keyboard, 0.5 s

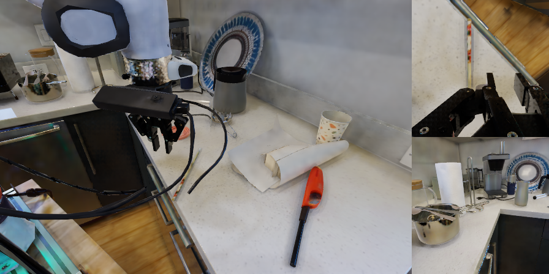R -107 290 400, -1 100 5, -96 -2 27, 29. Camera 405, 0 55 84, 100 0 0

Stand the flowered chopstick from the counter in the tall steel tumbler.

> d16 f1 s17 k1 e1
